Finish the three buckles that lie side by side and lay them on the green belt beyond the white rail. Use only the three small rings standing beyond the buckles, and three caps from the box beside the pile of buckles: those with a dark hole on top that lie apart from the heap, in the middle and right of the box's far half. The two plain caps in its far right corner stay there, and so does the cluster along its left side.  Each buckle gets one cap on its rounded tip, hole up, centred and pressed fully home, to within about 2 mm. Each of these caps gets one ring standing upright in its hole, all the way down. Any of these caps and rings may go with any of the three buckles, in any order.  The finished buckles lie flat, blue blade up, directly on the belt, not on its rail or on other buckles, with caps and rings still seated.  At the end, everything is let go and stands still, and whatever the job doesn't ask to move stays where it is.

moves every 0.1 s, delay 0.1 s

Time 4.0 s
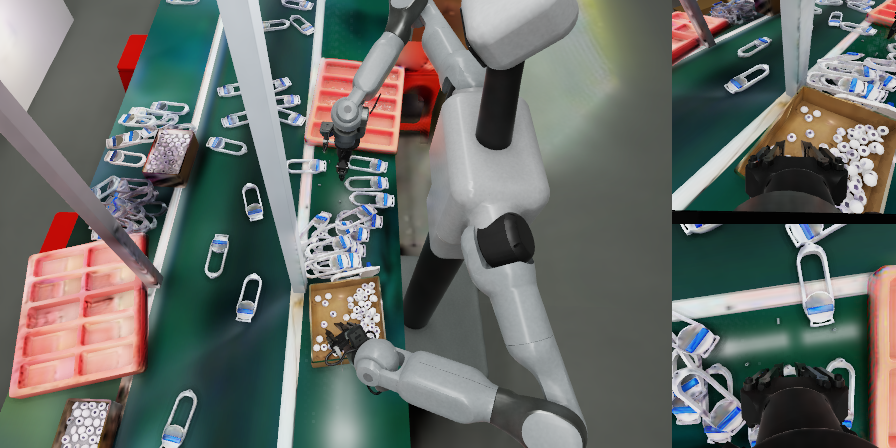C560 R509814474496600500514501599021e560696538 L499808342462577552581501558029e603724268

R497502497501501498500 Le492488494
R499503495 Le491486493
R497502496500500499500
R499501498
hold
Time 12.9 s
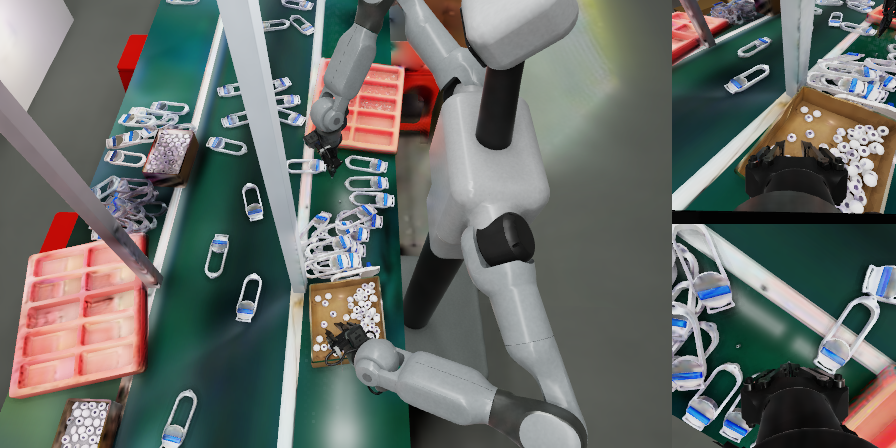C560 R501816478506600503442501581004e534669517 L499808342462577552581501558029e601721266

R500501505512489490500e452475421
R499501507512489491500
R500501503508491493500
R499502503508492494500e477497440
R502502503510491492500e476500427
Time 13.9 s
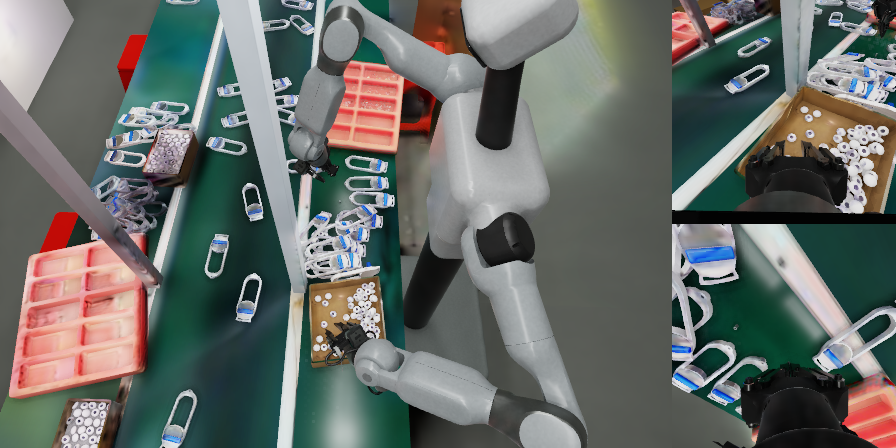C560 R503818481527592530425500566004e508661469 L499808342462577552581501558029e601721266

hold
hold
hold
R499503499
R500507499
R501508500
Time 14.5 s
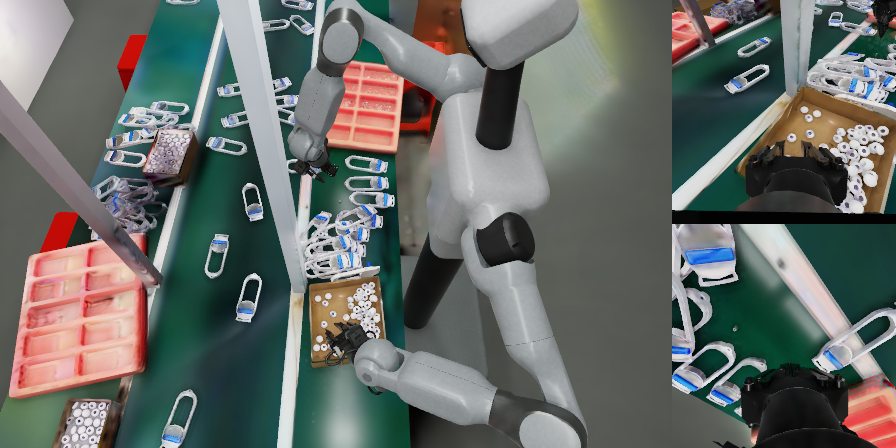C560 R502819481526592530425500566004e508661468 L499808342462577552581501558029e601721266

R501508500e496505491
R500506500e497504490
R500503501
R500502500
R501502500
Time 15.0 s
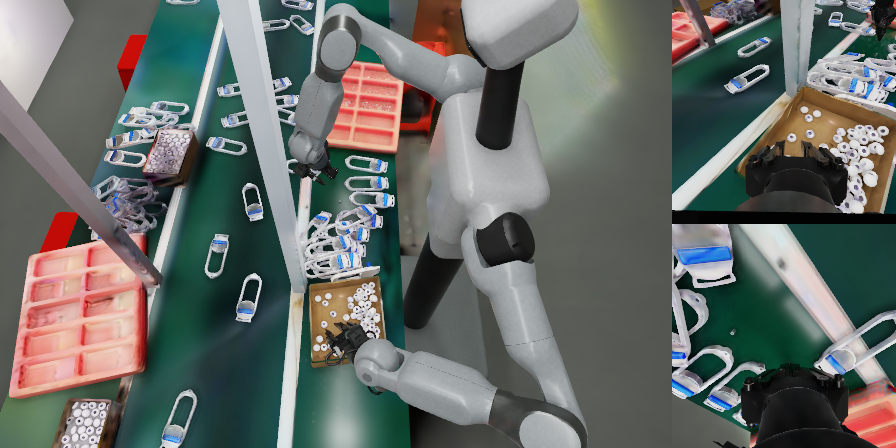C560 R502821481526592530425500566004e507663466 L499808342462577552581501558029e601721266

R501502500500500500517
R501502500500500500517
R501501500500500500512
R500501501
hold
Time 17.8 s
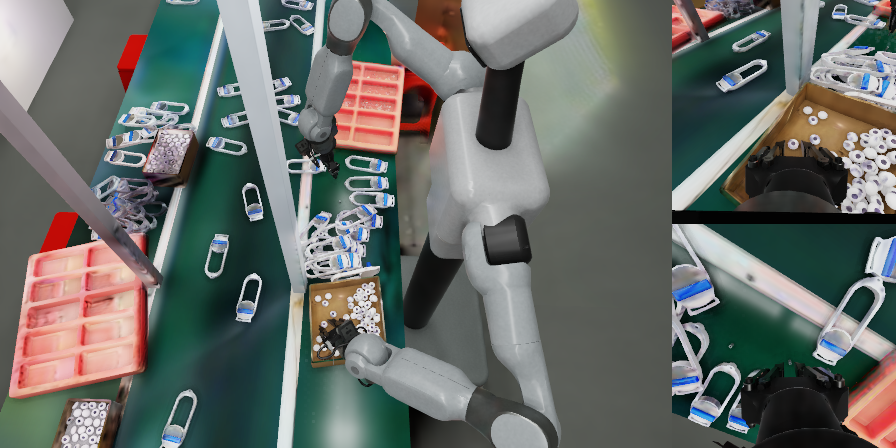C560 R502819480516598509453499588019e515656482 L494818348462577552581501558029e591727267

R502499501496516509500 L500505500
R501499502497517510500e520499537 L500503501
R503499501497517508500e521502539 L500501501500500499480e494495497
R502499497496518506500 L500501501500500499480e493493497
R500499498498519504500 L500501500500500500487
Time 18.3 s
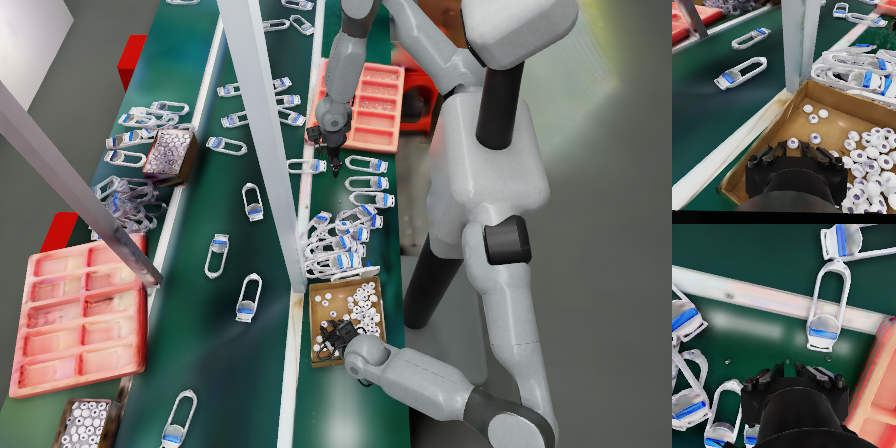C560 R503818481502600501482499598019e523655497 L494820348462577552581500559020e590727267

R501499500500519501500e515510528 L501501500500500500492
R500499500500519500500e517514533 L501500499500500500492
R499500496498520501500 L500500500500500500492
R499504498499511501500 L500494500
R499507500e508517520 L500488500
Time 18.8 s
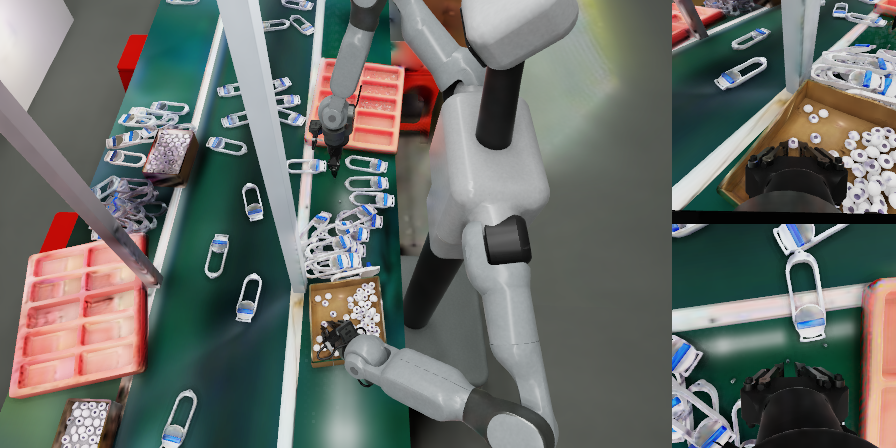C560 R504818481499600500516500599019e529659509 L494819348463577552581500559017e589725266

R499506500e510519523 L500483501e493478493
R499504498 L500483501e492477492
R499502499 L500485502
Re508510513 L500487502
R498501501e510512516 L500489502
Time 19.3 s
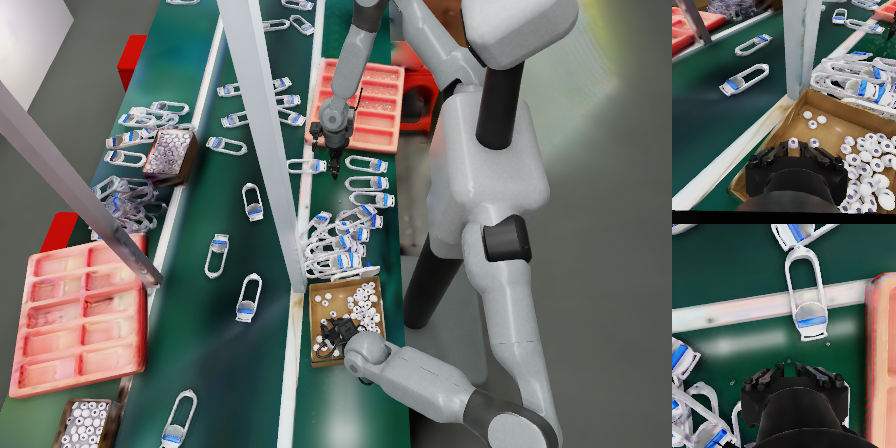C560 R504820481500600501515499599019e532664514 L494813347462577552581500559017e587718264

R499501499 L500492501
L501493502e493485497
R499501501 L500493501e492484496
Re510513515 L501494502
Re512515517 L501494502
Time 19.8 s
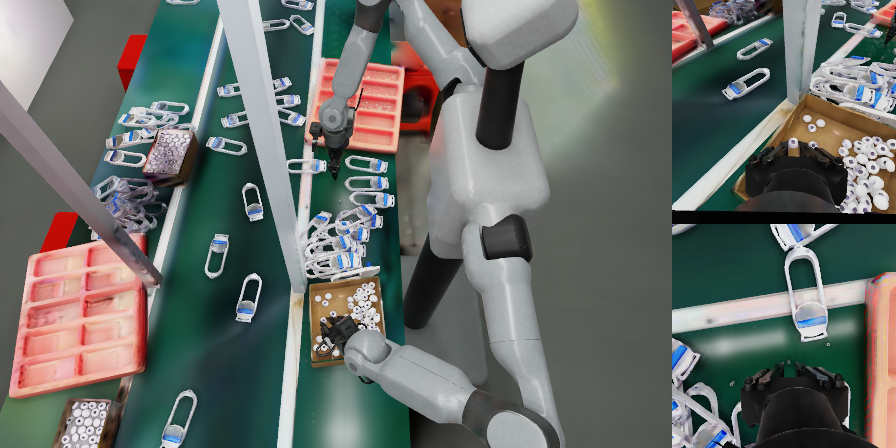C560 R503820481500600501515499599019e534666517 L494809347462577552581500559017e585712262

L500494502
L500496502
L500498502e496494499
L500499502
hold
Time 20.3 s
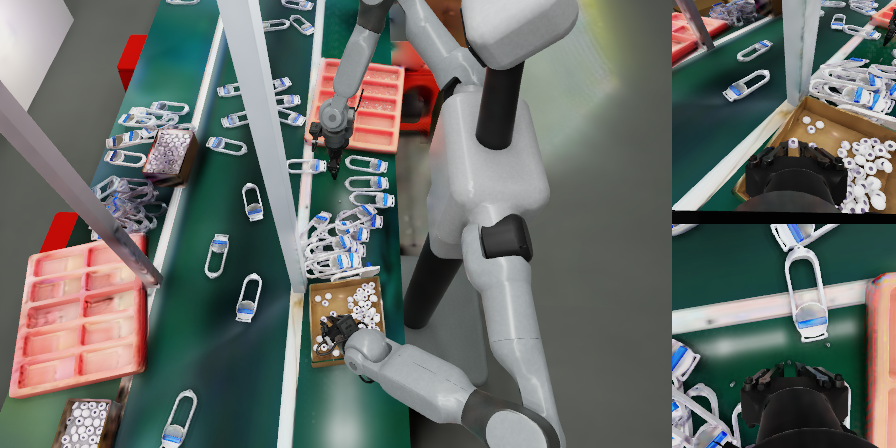C560 R503821481499600500516500599019e536669520 L494808347462577552581500559017e584709262

hold
hold
hold
hold
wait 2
R500500500500500500480 L508495512500503500490
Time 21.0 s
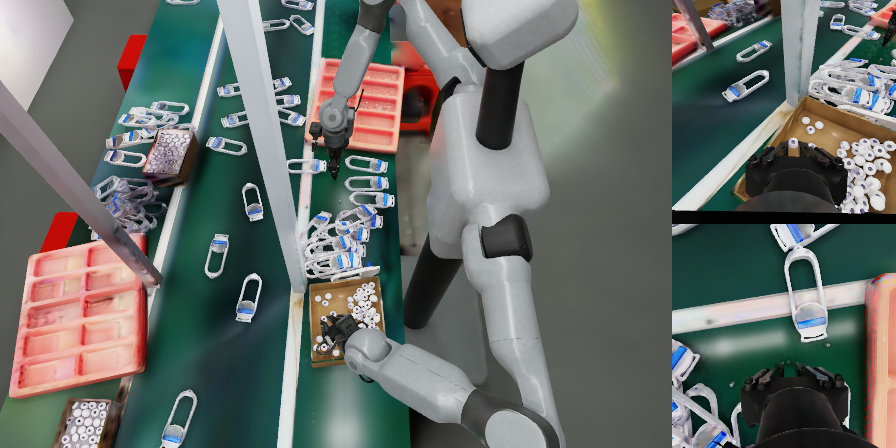C560 R503821481499600500516500599019e537670521 L494808348462577552581500559017e583709262

R500500500500500500480 L516491524500507500490
R500500500500500500489 L518489528500508500490
Re508509509 L517490529501507500490
Re509511511 L518490530501507500490
L517490529500507500490
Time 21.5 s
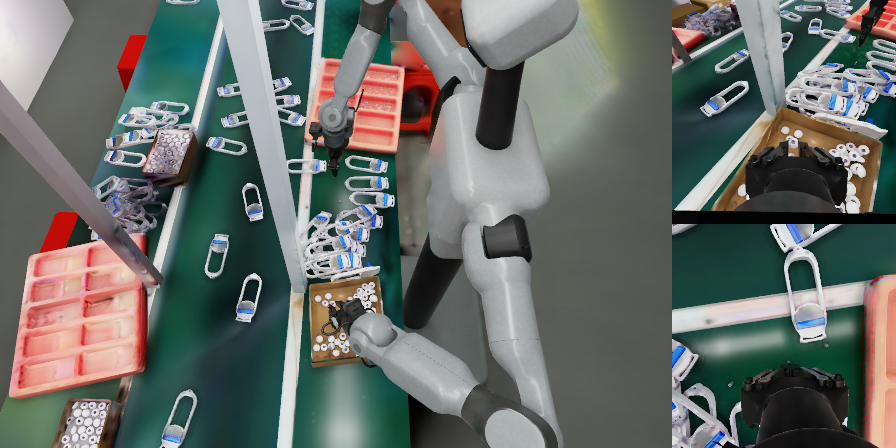C560 R503821481499600500516500599003e538672523 L502803360469577556588500548017e584713263

L514491531500507500490
L512492535501506500490
Re508510509 L510493534501505500490e493528508
R499495501e512509511 L507495534501504500490e488529510
R500490499 L504497535500504500490
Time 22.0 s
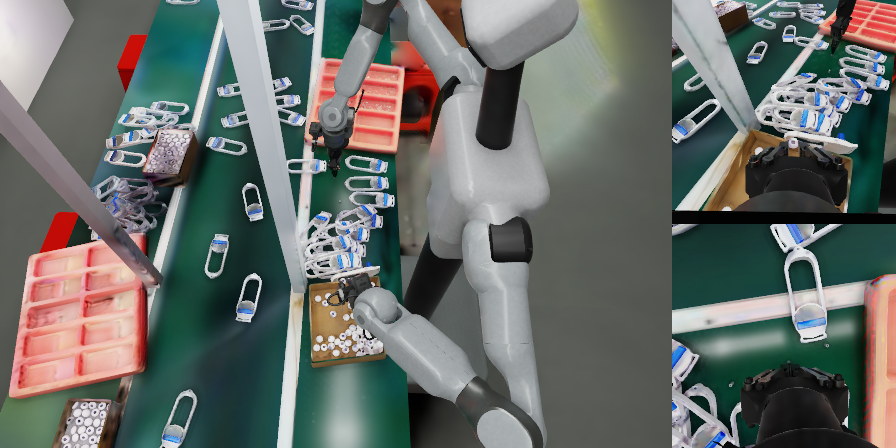C560 R503820481500600501516499599003e540673524 L508800375474577558592500540017e582725266

R500488499 L504497535501504500490
R491483499 L503498534500504501490
R483479501e507497504 L503501535500503500490
R478478502e506497503 L503500533499504500490
R473485501 L503501533499504500490e447492512
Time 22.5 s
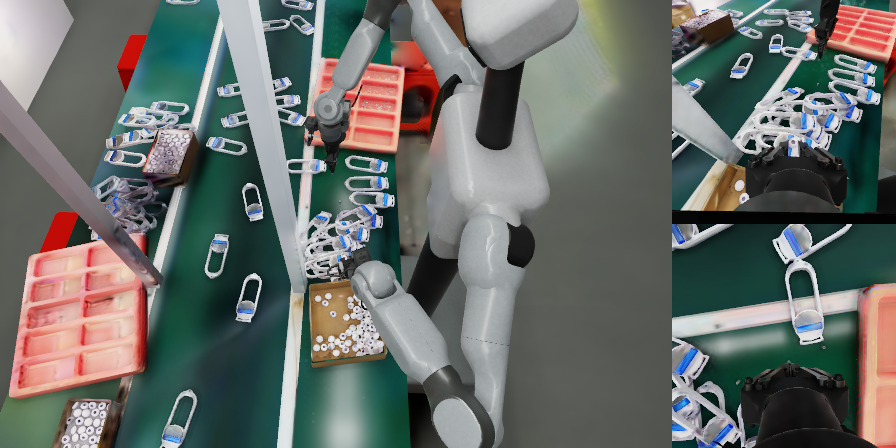C560 R499812481500600500516500599003e542672525 L510799395478576561594500535017e560728270

R470491502 L501502533499504500490
R469494502 L501502531499504500490
R471495502 L500502531499503501490
R469496502 L501502533499503500490
R470496502 L502502531500503500490
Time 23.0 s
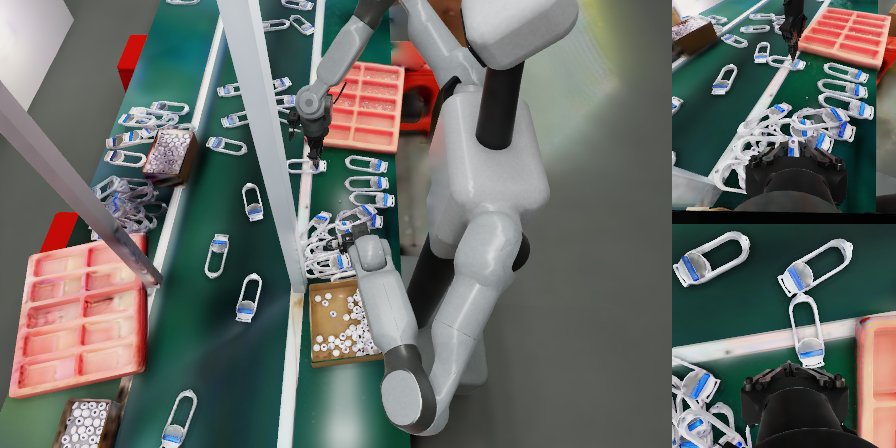C560 R486809482500600500516500599003e538671522 L511799410481576562595500530017e539727279

R471496502e488506492 L499502531500503501490
R470496502e487507492 L501504533499503500490e464501531
R471496502 L500504532499503500490e466499531
R483498501 L499506531
R495499500 L500507532500501500490
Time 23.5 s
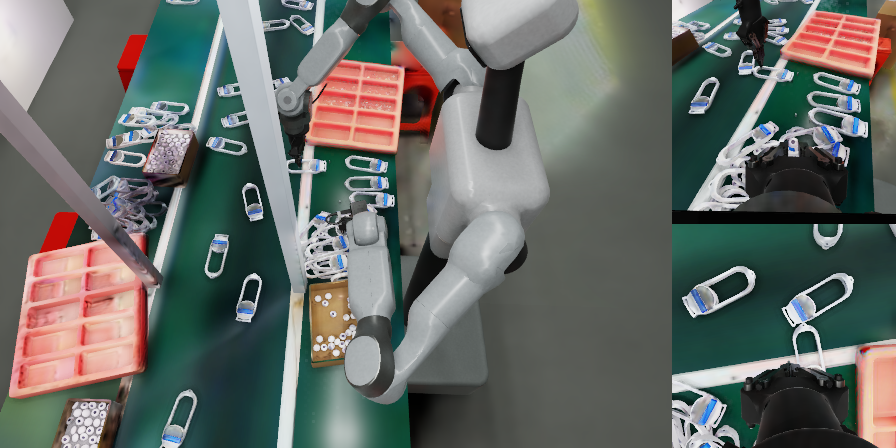C560 R471807482499600500516500599003e531672517 L512800429484577562597500525017e520729295

L502507532
L501509532e477501535
L501510533499501500490e476499537
L500510530
L500511530
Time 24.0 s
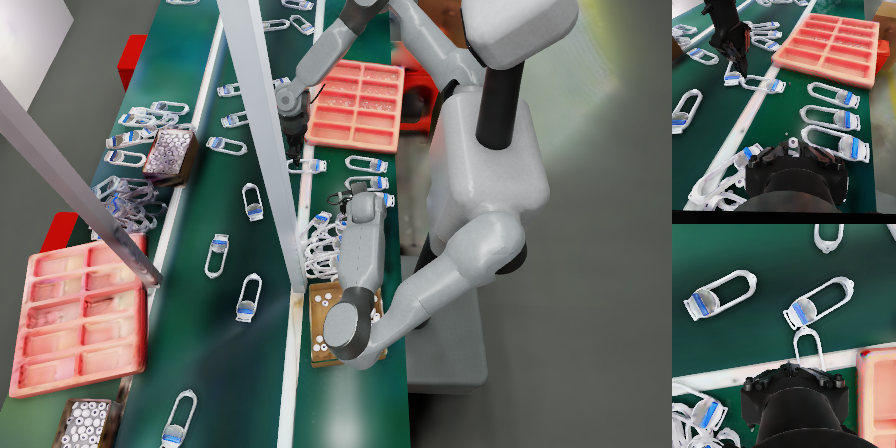C560 R471807482499600500516500599003e531672517 L513804446485576563597500523017e510732313

L501512531e485501535
L501511529e484494534
L498507516
L498507512
Re502504504 L499506514500501500490e489489520
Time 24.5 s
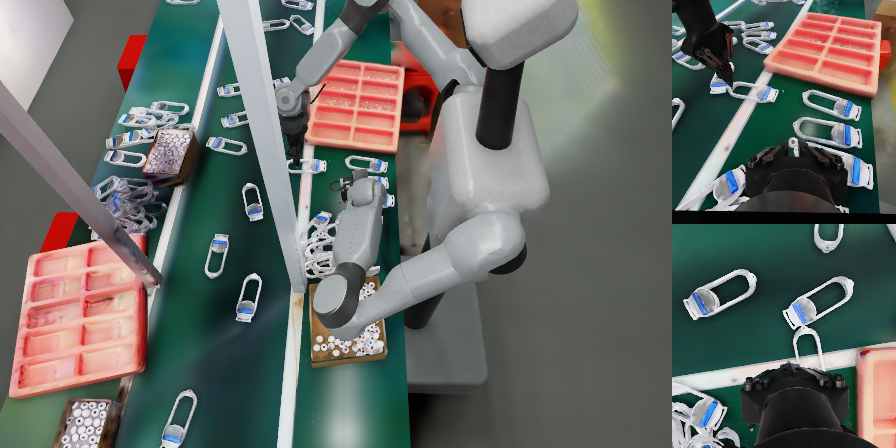C560 R472807482499600500516500599003e531672517 L514808457485577562597500523017e505733326

Re502505504 L501506515e487484522
L497505511
L498505509
L499504507e493488514
L500503506e491484514
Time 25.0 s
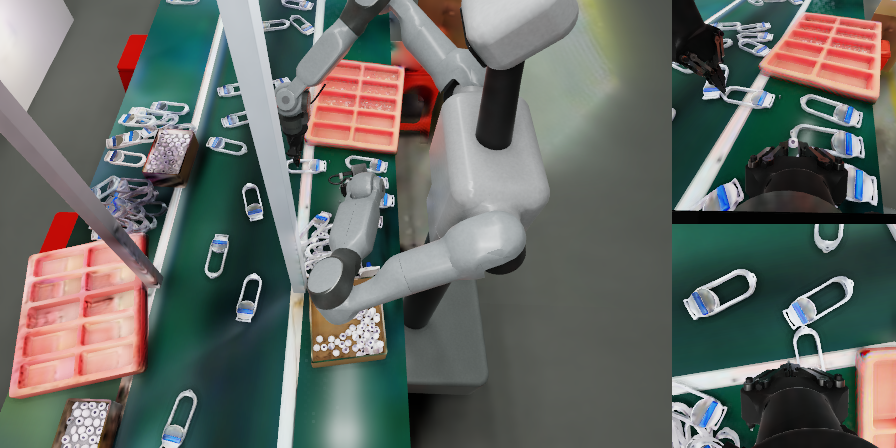C560 R472807482499600500516500599003e531673518 L516810464487576563597499522017e502729334

L498502504
L498503504
L499503505
L500502505e496493510
L500502504e496490509
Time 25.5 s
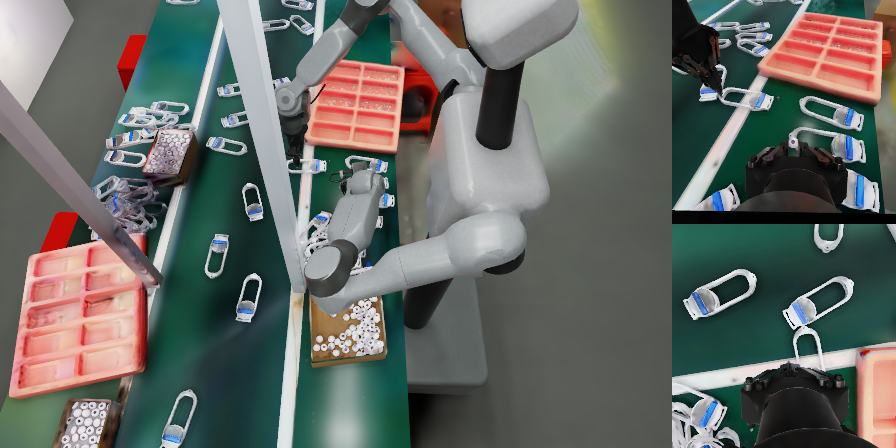C560 R472807482499600500516500599003e531673518 L515810466486577563598500522017e500726338

L498501501
L498501500
hold
hold
L495505511
L492509520
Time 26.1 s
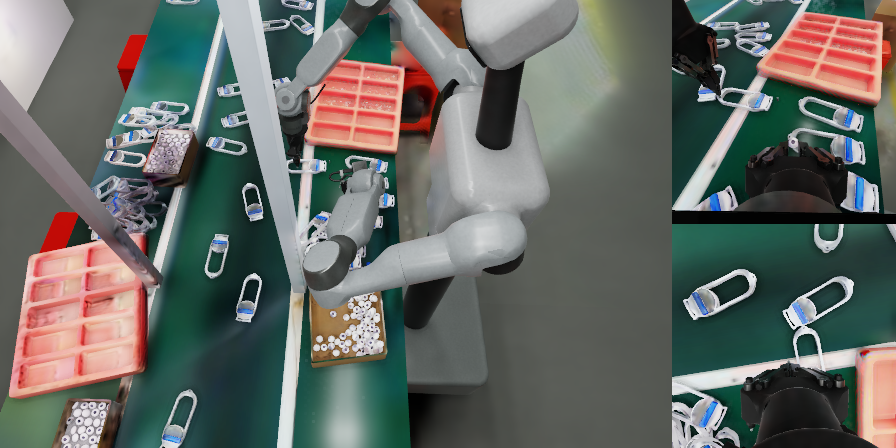C560 R472807482499600500516500599003e531673518 L515811468486577563598500522018e499724341

L494507515
L495504508
L497505508
L499507506
L499509502
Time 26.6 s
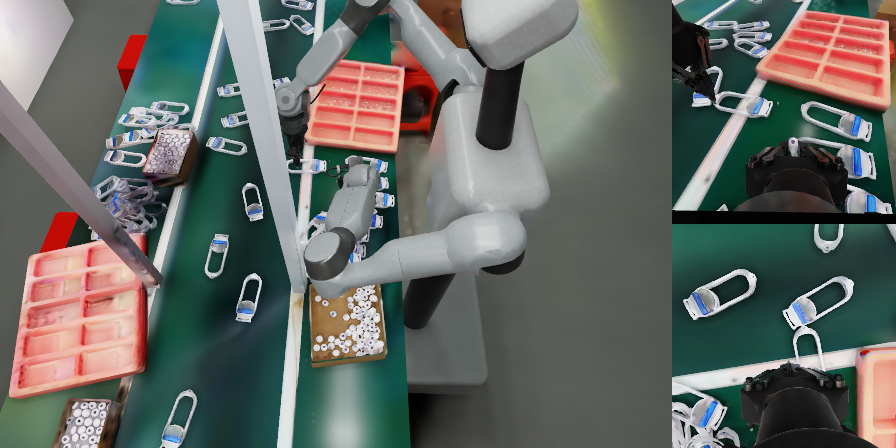C560 R472807482499600500516500599003e531673518 L513814474486577563598500522018e499726347

L500511500
L501510500
L501509500
L500508500
L500507500
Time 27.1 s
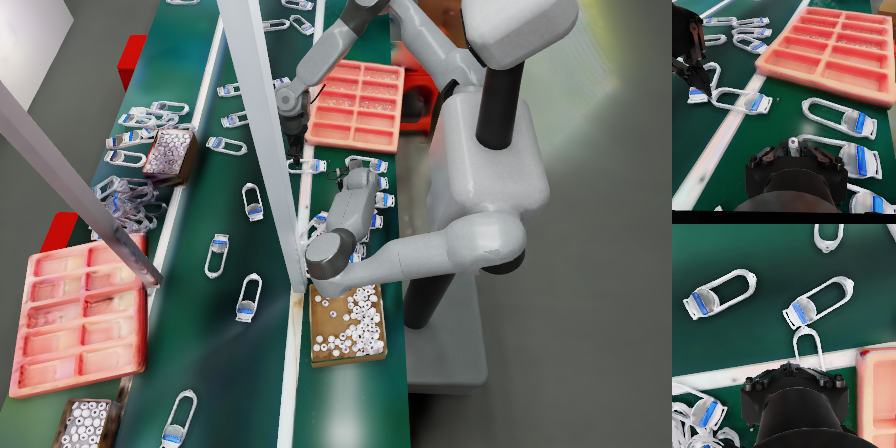C560 R472807482499600500516500599003e531673518 L513818474486576563597500522018e500728347

L500507499
L501505499e503507498
L501502500e503507498
L501499499
L500496499
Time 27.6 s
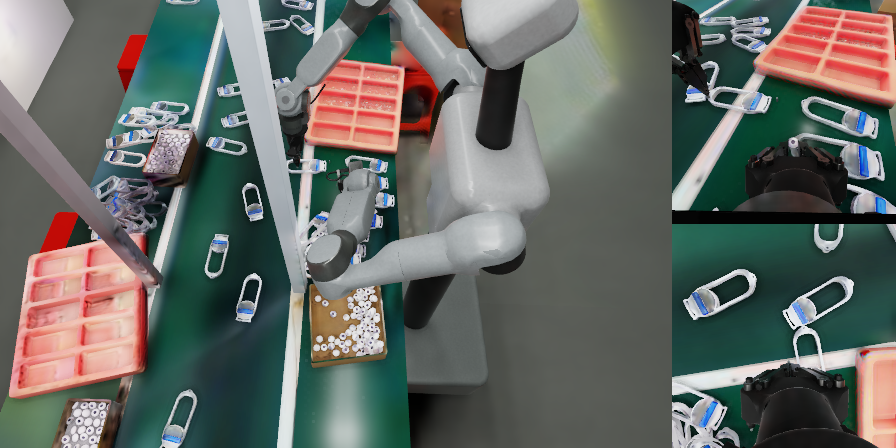C560 R472807482499600500516500599003e531673518 L513820474486576563598500522018e500730347

L500494499
L500493500
L500496500
L500498500
hold
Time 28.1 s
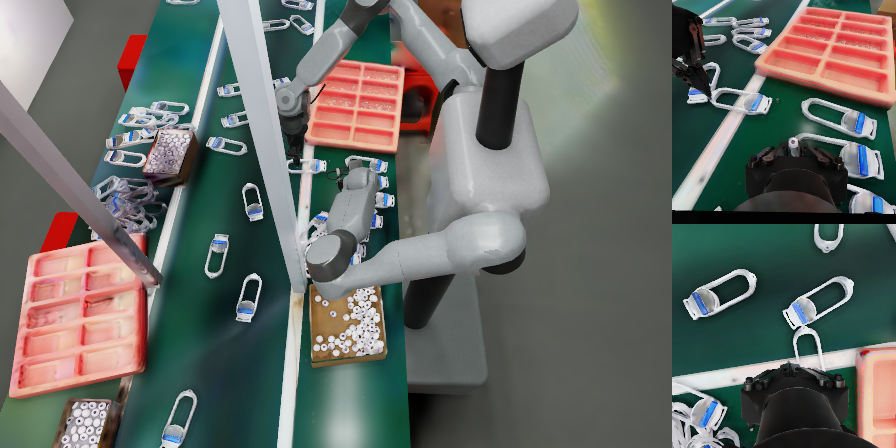C560 R472807482499600500516500599003e531673518 L513818474486577563598500522018e500729347

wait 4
L500503500
L500506500
L500506500500500500514
L501504500500500500511
L501501501500500500508
L501501500
hold
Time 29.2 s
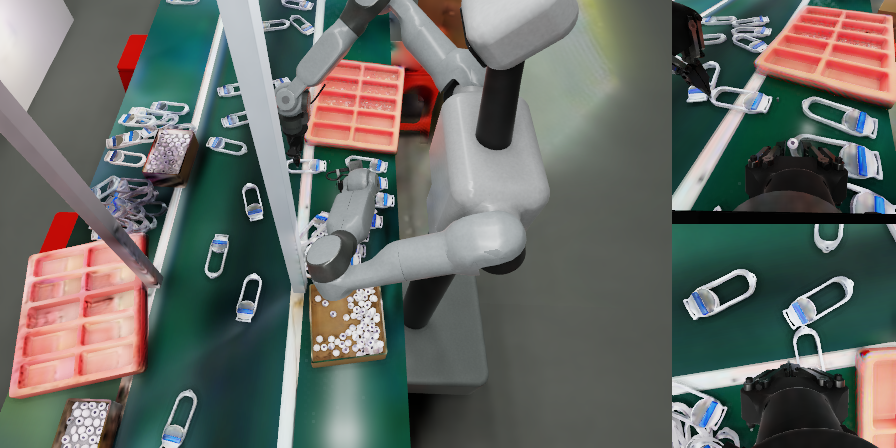C560 R472807482499600500516500599003e531673518 L513819474486577563597500522027e500729346

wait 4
L500493498
L501485495
L503477485
L506475477
L507479479
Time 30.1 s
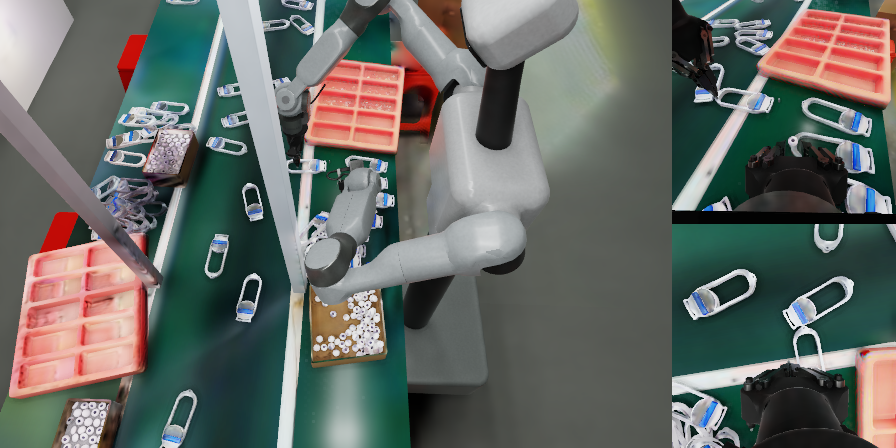C560 R472807482499600500516500599003e531673518 L513813469485577562597500523027e500727342

L504484476
L500488469
L498490466
L500489467e501477472
L499489467500499500500e502474472
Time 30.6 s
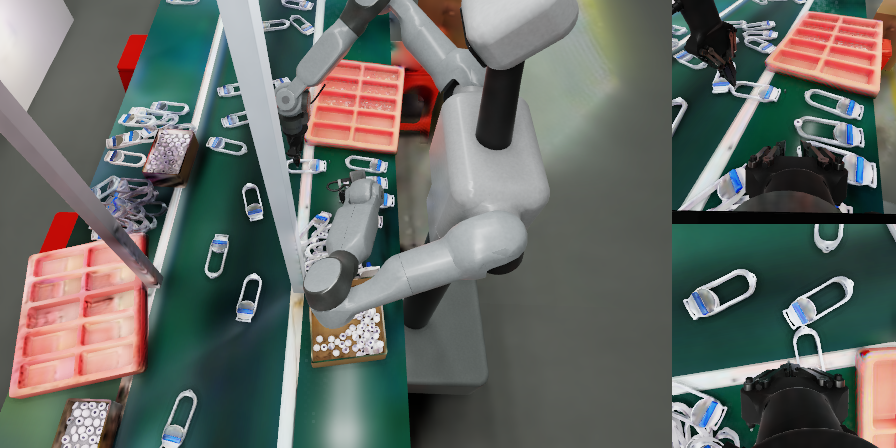C560 R472807482499600500516500599003e531673518 L513807454485577562597500523027e500720327

L498490467
L500491466
L499490465
L499491467
L500492467501499501500
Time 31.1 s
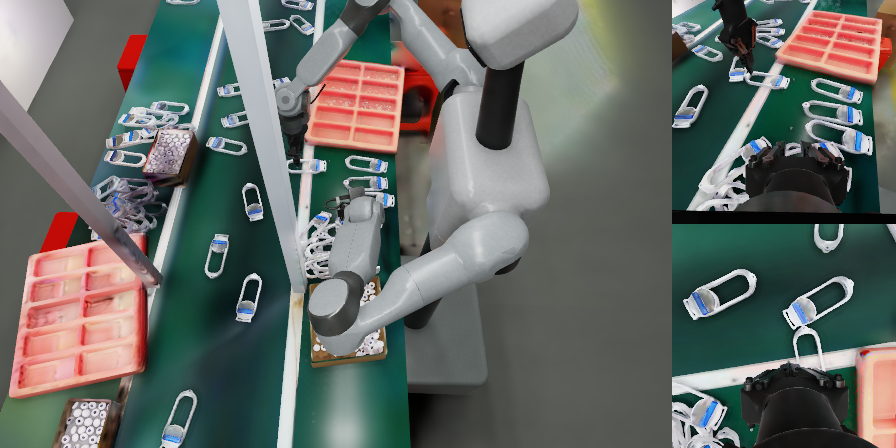C560 R472807482499600500516500599003e531673518 L512802437485577562597500524027e504710311

L500494466501498501500e516482468
L502495466e518482469
L500495466501498500500
L499497465502496500500
L501499466502497500500
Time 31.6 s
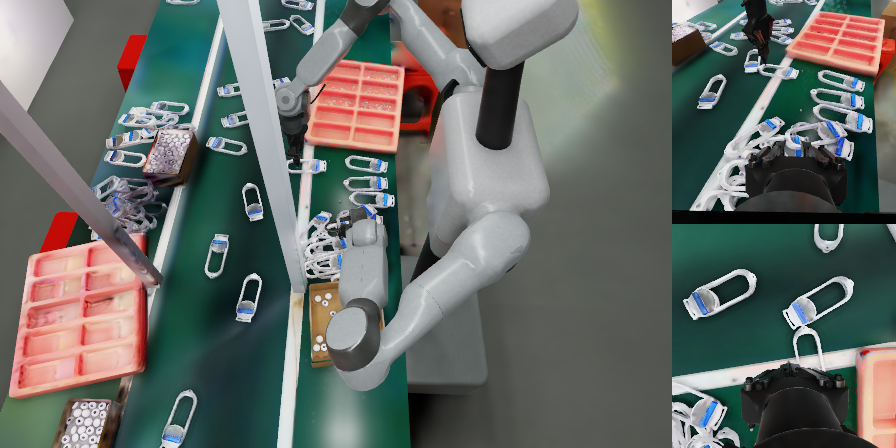C560 R472807482499600500516500599003e531673518 L510800419481575563596501528027e514703294

Re502504503 L500499466502497501500
Re502504503 L500499465502497501500
L501499466502497500500
R513502498 L500499466502497500500e544499469
R525504495 L499499465502497500500e548501470
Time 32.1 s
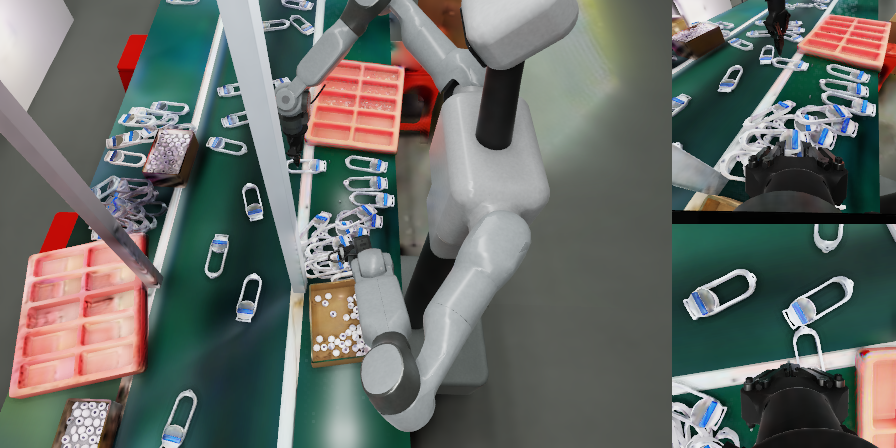C560 R473807482499600500516500599003e533674520 L509800400477572565594501533027e534699276

R531504495 L499499466502496500500
R531504495 L499499466502496501500
R531504495 L499499466502496501500
R530504495 L499499466501496500500
R530503495 L497501466501497500500
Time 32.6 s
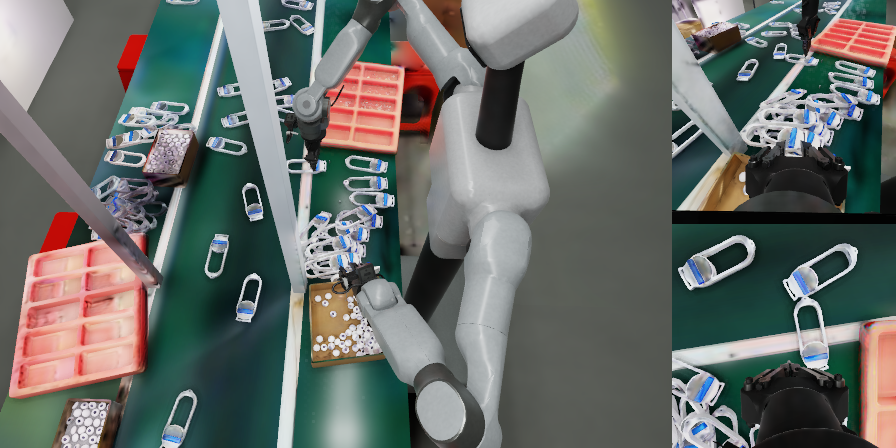C560 R487809479499600500516500599003e539675524 L509800384473570566592500538027e555699265

R531503494 L494504465502496501500
R531504494e518511514 L493506465502496501500
R531504495e519513515 L493512466499494499500
R531504493 L490517468495492498500
R528504494 L491517472495493498500
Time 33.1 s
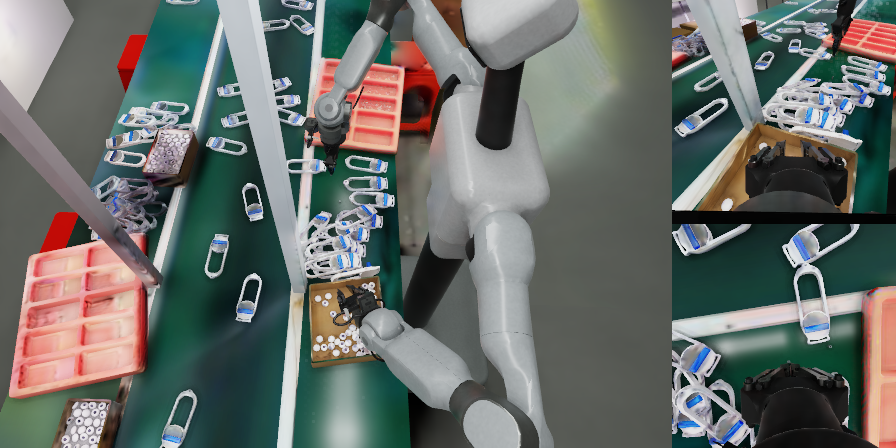C560 R502811476499600501516499599003e546678530 L507803367468570564589500545027e573699261

R518502497 L495510483497495499500
R514501498 L496510486498496498500
R513501498 L496511488498496498500
R514502498e511510508 L495511486497496499500
R511502499e511511507 L498509490498498499500
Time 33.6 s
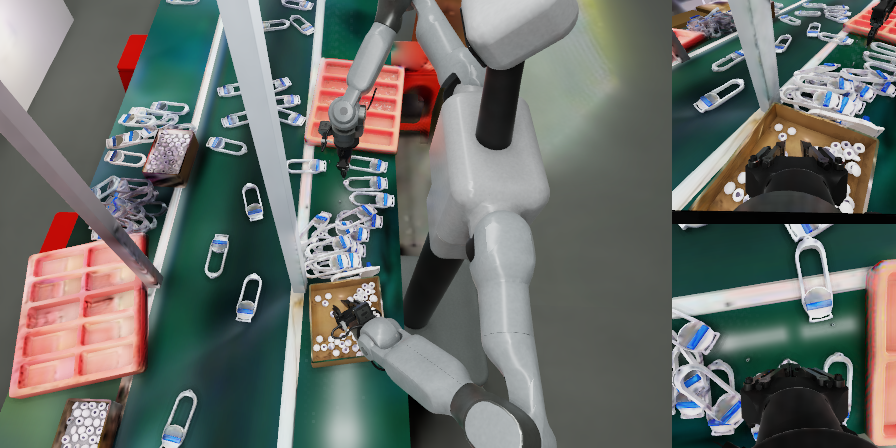C560 R511813474499600500515500599003e550680532 L504809359464574557585500553027e574699261

R509502498 L498507492499498499500
R507501498 L498506493499498499500
R505500499 L498505494
R505500500 L498504495499499499500
R505501501 L498504496
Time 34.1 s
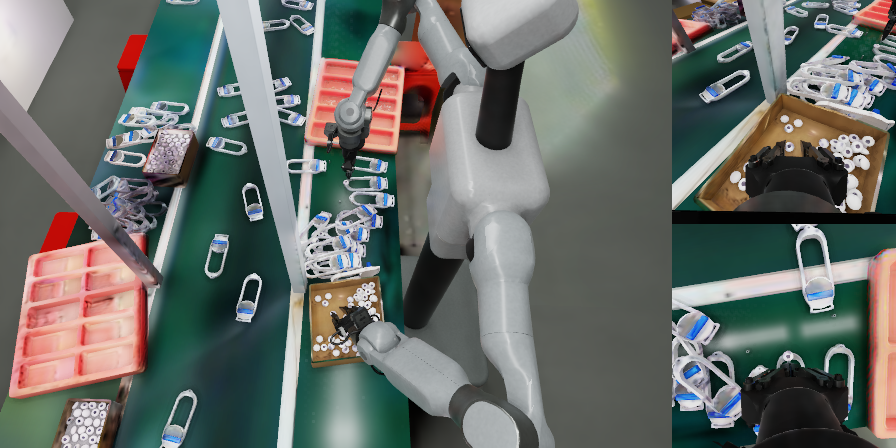C560 R515813473499600500516500599003e553683534 L502812355464576555584500555027e573699261

R504501501e507507504 L498503496499499500500
R504500501e507508504 L498504495499498500500
R503500499 L500503497
L500501499
hold
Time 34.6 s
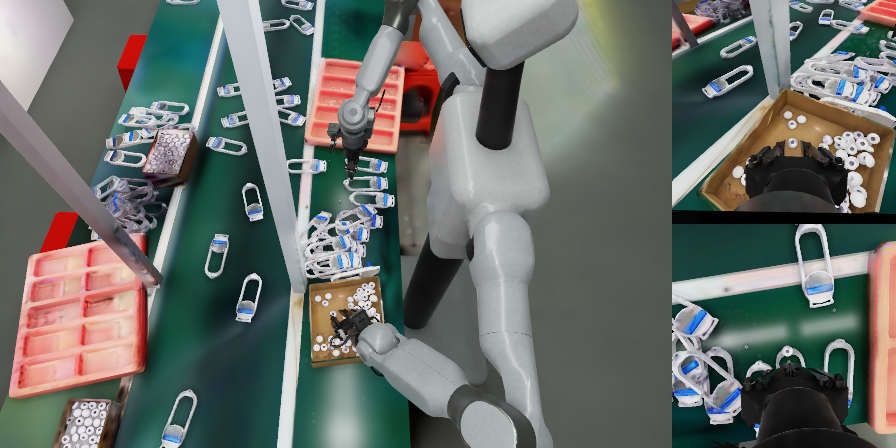C560 R518814473500600500516500599003e555684535 L502814354463576553582500557027e572699261

hold
hold
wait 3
R494500501
R490501501
R490501501
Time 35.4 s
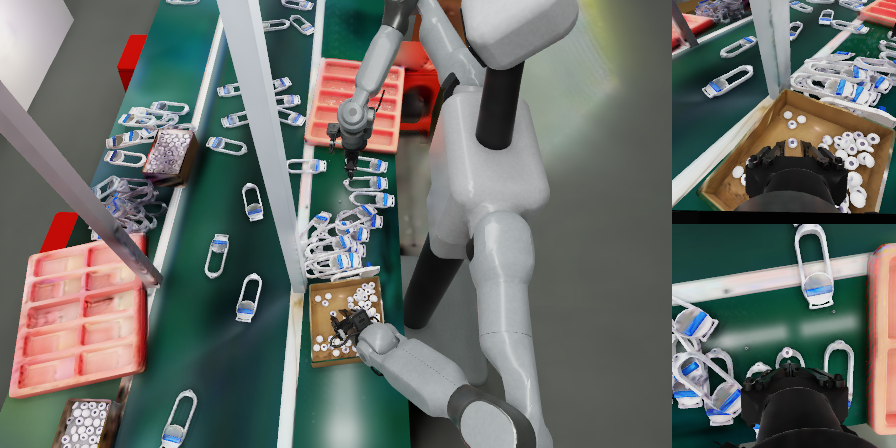C560 R516813473499600500516500599003e555685535 L502814354463576553582500557027e572699261

R493502501
R495503501
R497504501e499505501
R499504500e500506501
R500505500
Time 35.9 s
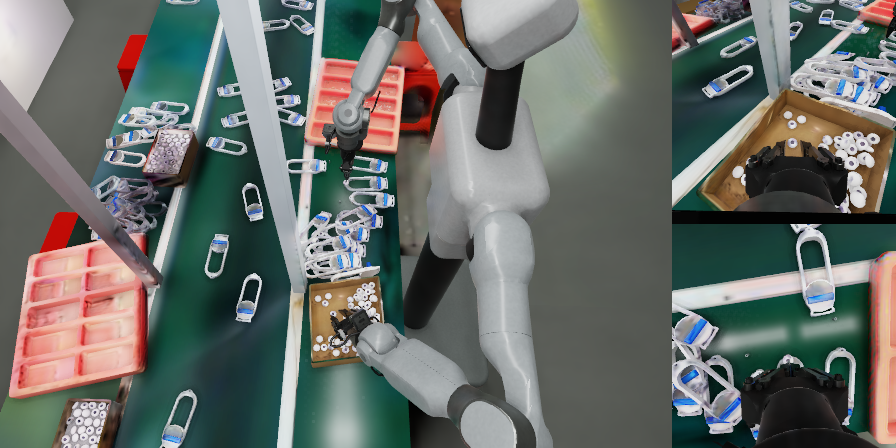C560 R514815473499600500516500599003e552685534 L502814354463576553582500557027e572699261

R500505501
R499505501
R499505500
R499504500
R500504501
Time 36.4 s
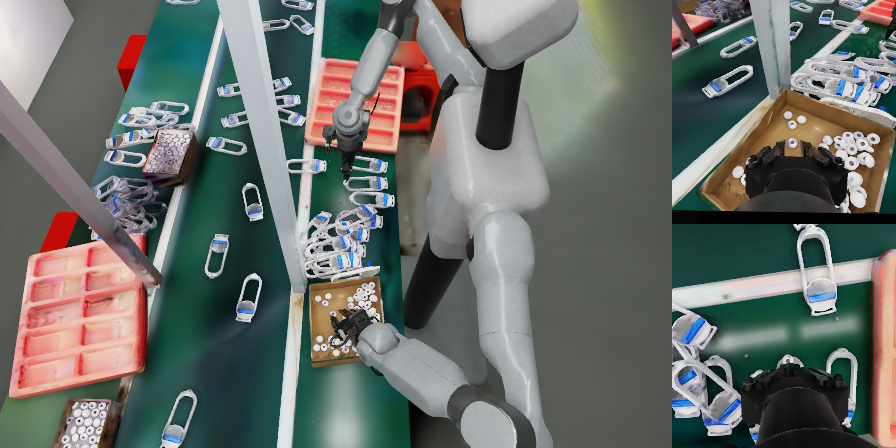C560 R514816473499600501515499599003e552686534 L502814354463576553582500557027e572699261

R500504501
R500504501
R500503501
R500503501e502504501
R500503501
R501504502
R501504502
R501503502
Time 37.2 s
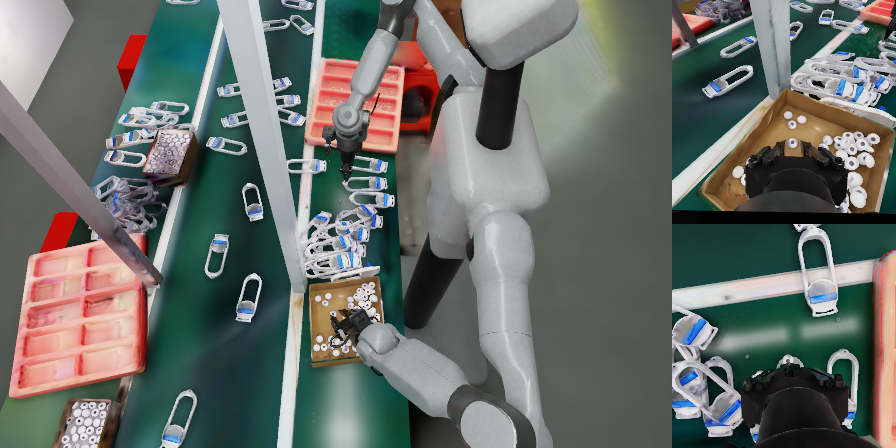C560 R513816473499600500515500599003e552687535 L502814354463576553582500557027e572699261

R501503502
R501504502
R501504502
R501503502
R501499502
R502495502
R501494502
R500494500
R503496499
R505497499
R506499499
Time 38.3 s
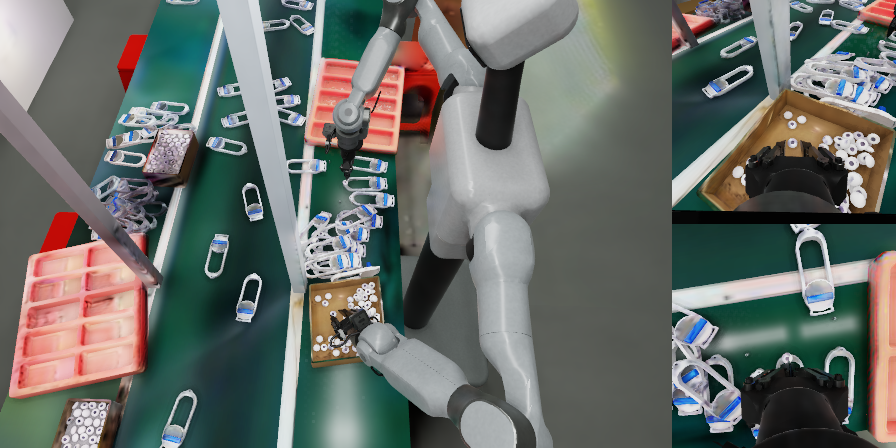C560 R514814474499600500516500599003e554687535 L502814354463576553582500557027e572699261

R505499499
R506499499e507506503
R505499499e507506504
R505500498
R503500499
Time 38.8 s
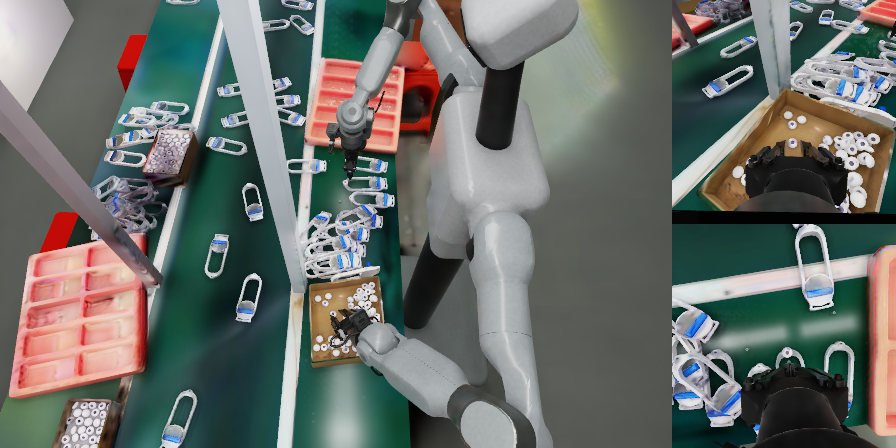C560 R516813473499600501516500599003e557688536 L502814354463576553582500557027e572699261

hold
hold
hold
R494501501
R490501502
R488501502
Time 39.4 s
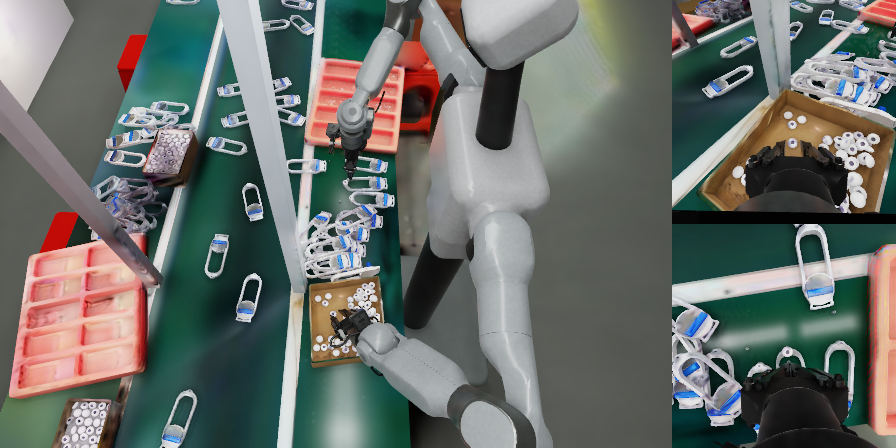C560 R516813473499600500516500599003e556688536 L502814354463576553582500557027e572699261

R492502501
R495503500
R498504500
R498504500
R499505500
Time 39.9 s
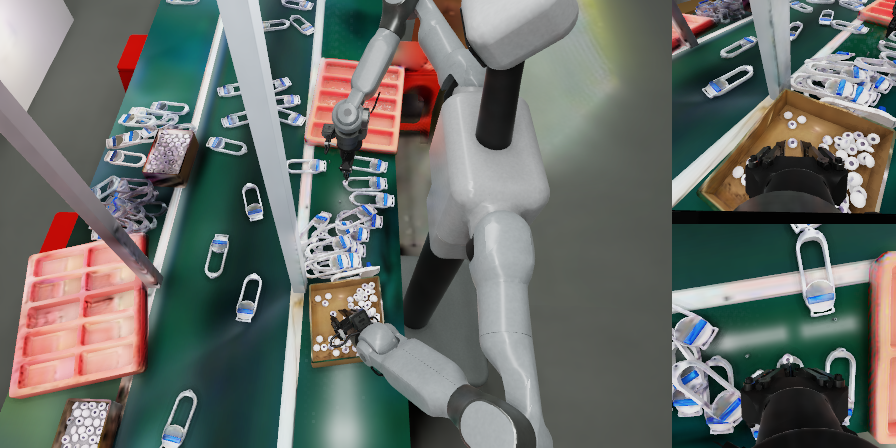C560 R513815474499600500516500599003e554688535 L502814354463576553582500557027e572699261

R499505500
R499505500
R499505500e500506501
R499504500e502506501
R502503501
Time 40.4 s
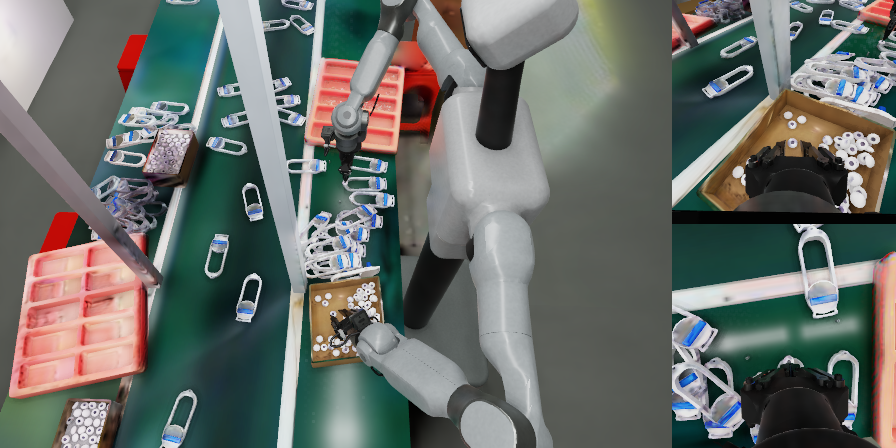C560 R513817473499600500515500599003e553689535 L502814354463576553582500557027e572699261

hold
hold
hold
R499500501500501500517 L498506503
R499500501500501500517 L495511506
R500500501500500500514 L498514504
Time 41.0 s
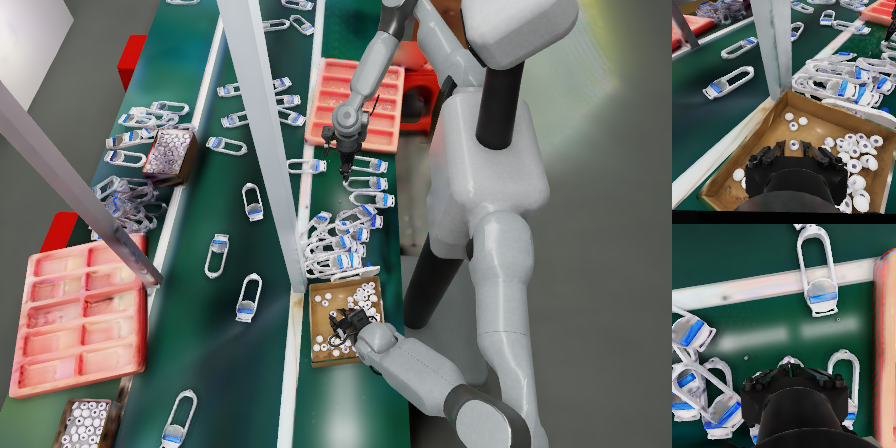C560 R513817473499600500516500599011e553690535 L500815355463576553582501557027e570699262

L501513501
R500495500 L502510500
R500490499 L502508500
R505491501499493500500 L502506499
R510494503499485500500 L502504499
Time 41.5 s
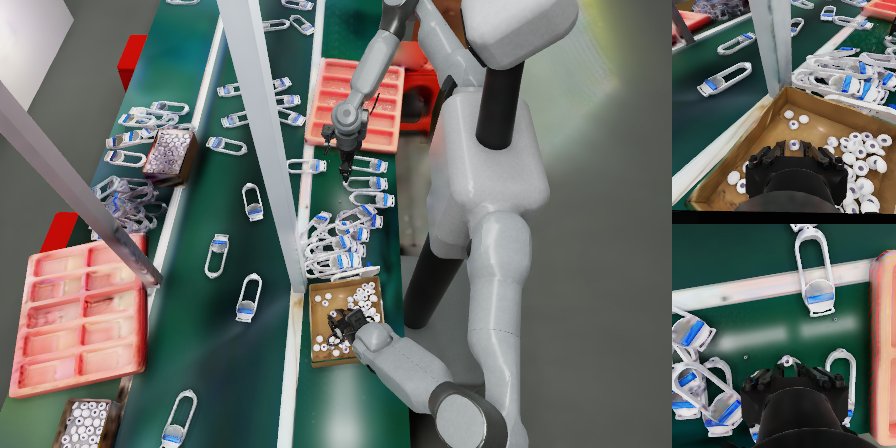C560 R513815474500600501514499599019e556690536 L500819356463576553582501557027e563700263

R522498508499488500500 L502503499500500499482
R531500511499492500500 L502502500500500499482
R523501506499497500500 L502501500500500500487
R519509505 L502501500500500500492
R520516508 L502501500500500499492
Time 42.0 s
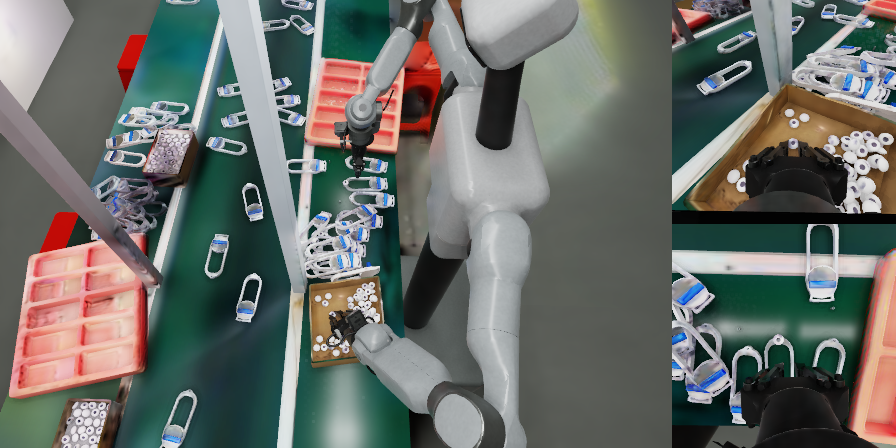C560 R522815479498600501497499600019e568693540 L500820355463576553582501557018e562700263

R519517504e506502501 L502501500500500499492
R509513500e492496498
R501507500 L501495500
R499505501 L501489500
R500503500500500500480 L499475501
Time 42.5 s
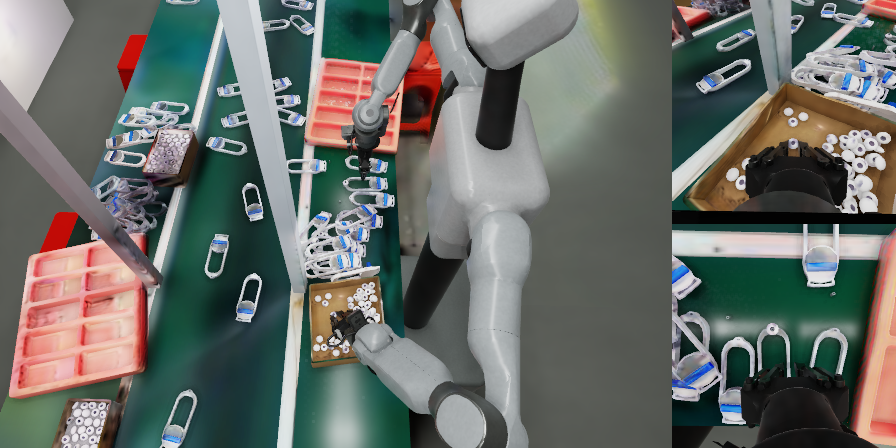C560 R527821480499600500498500600019e570693540 L501819355464577552582500557018e565700263

R501502500500500499480 L497464502
R501501499500500499489 L496467503
L496482504
R501501500500500500495 L497494502
R501501500500500500495 L498498501
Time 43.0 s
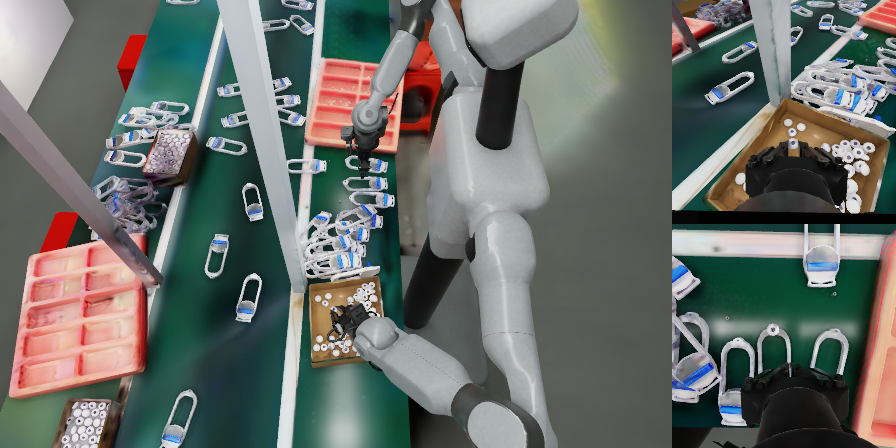C560 R527821480499600500498500600005e569693540 L501808355464577553582500557018e575699261

L498498501
R501496500 L498498501
R501492500 L498498501
R500484499e512497502 L498498501
R499479498e515498502
R497482498
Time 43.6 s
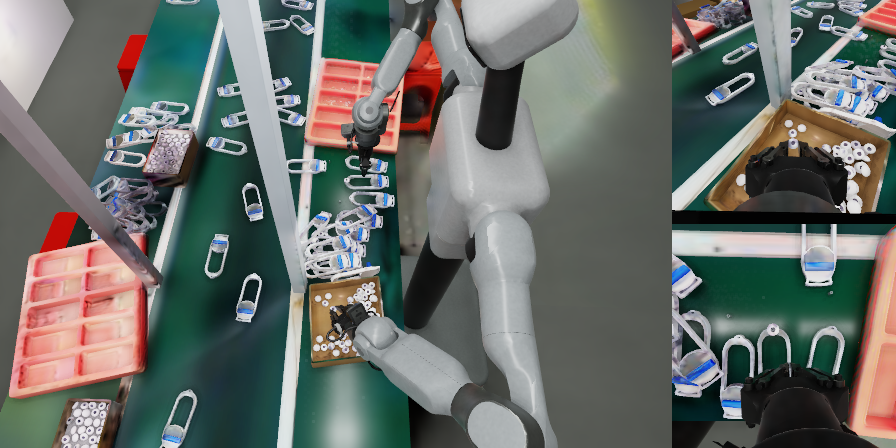C560 R528818480501600500498500600005e572693541 L500808355464577553582500557018e575699261

R497485498
R498487499
R498488498
R498490499
R498491498
